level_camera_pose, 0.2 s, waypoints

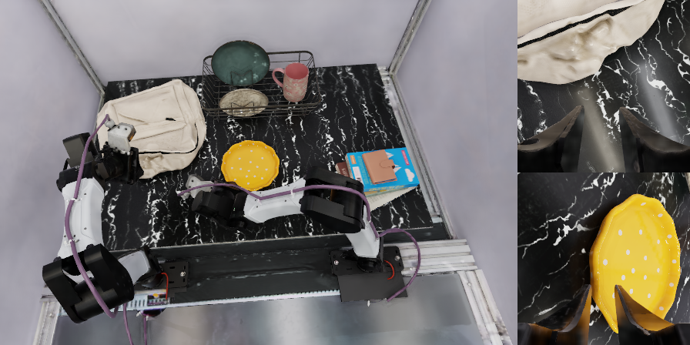R -110 876 428, -25 53 81, 46 -67 59, 22. L -377 785 442, 21 70 68, 96 0 -29, 33. Camera 932, -2 88 48, 100 2 0
R473719357475553581546433559022 L406696361521570568596500471033

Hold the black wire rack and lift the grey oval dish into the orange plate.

R470714357472550582551436557022 L406696361520570568596500471033
